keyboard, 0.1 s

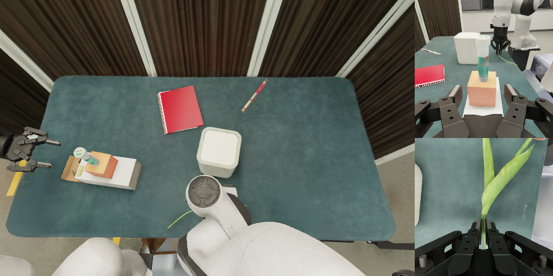R -4 803 82, 1 100 1, 3 1 -100, 6. L -483 651 223, 94 34 -9, -9 0 -100, 60. Camera 863, 0 92 39, 100 0 0

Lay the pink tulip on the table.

R> f3 s1 x6
